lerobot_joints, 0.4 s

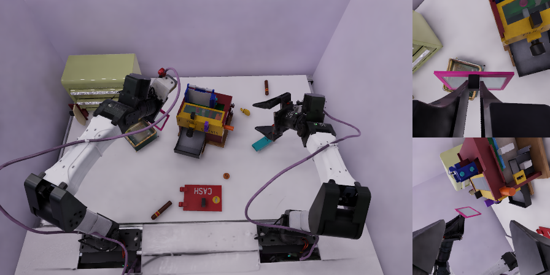R joints -8 77 57 -20 -41 72, 357 -216 228, 66 58 -49, -48 -18 -86, 87. L joints -27 87 85 -39 -3 18, 379 141 250, 69 -29 -66, -58 -77 -26, 14. Camera -156 -6 958, 51 -3 -86, -4 -100 1
{"right_j1.pos": -8.2, "right_j2.pos": 77.0, "right_j3.pos": 56.8, "right_j4.pos": -20.4, "right_j5.pos": -41.5, "right_j6.pos": 71.5, "right_grip.pos": 100, "left_j1.pos": -26.7, "left_j2.pos": 86.8, "left_j3.pos": 84.5, "left_j4.pos": -39.4, "left_j5.pos": -3.0, "left_j6.pos": 17.7, "left_grip.pos": 16}

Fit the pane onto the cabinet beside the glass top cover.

{"right_j1.pos": -8.2, "right_j2.pos": 77.0, "right_j3.pos": 56.8, "right_j4.pos": -20.4, "right_j5.pos": -41.5, "right_j6.pos": 71.5, "right_grip.pos": 100, "left_j1.pos": -32.0, "left_j2.pos": 92.3, "left_j3.pos": 91.7, "left_j4.pos": -26.3, "left_j5.pos": -9.4, "left_j6.pos": 6.1, "left_grip.pos": 0}
